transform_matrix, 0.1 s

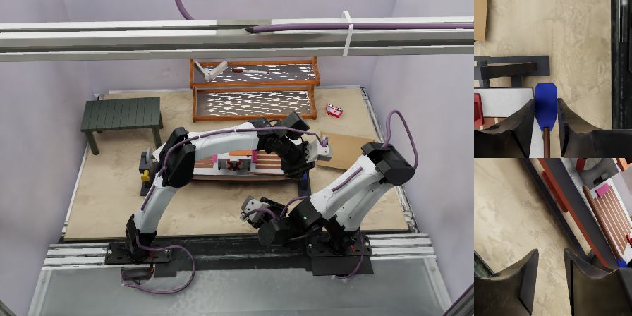R 82 -72 127, 82 50 -26, 53 -54 66, 32. L 181 -197 152, 5 -63 -78, -99 7 -12, 25. Camera -638 29 1172, 66 -2 -75, -4 -100 0
right matrix: -0.192 0.532 0.825 0.082 0.678 -0.536 0.504 -0.072 0.710 0.656 -0.258 0.127; gripper: 0.032
left matrix: -0.128 -0.991 0.045 0.181 -0.774 0.071 -0.630 -0.197 0.621 -0.115 -0.775 0.152; gripper: 0.025

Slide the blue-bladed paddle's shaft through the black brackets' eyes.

right matrix: -0.191 0.533 0.824 0.082 0.678 -0.535 0.504 -0.072 0.710 0.655 -0.259 0.128
left matrix: -0.150 -0.987 0.057 0.183 -0.743 0.075 -0.665 -0.185 0.652 -0.142 -0.745 0.178; gripper: 0.000
